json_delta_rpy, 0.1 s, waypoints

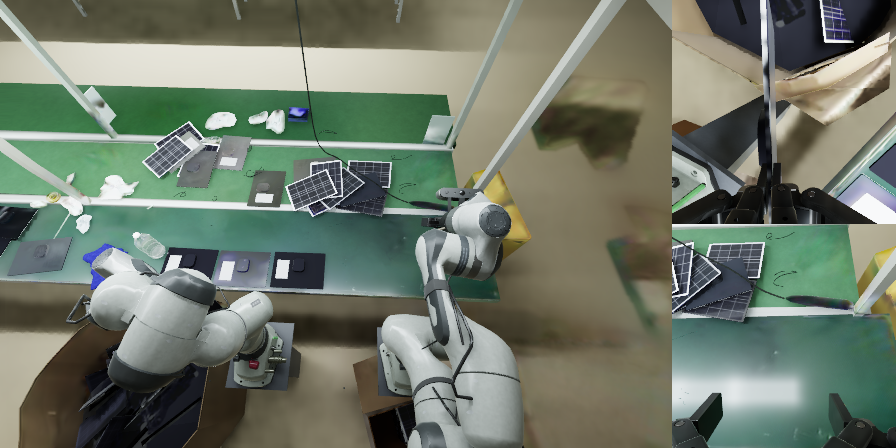R 347 -347 409, 47 -1 -88, -1 -100 0, 88. L 98 551 156, -16 -25 -95, 82 51 -27, 5. Camera -132 -33 1265, 47 3 -88, 5 -100 -1

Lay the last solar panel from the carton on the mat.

{"left": {"position": {"x": 13.3, "y": -14.6, "z": 4.5}, "rotation": {"roll": 0.9, "pitch": -2.0, "yaw": 2.4}, "grip": 0.00}}
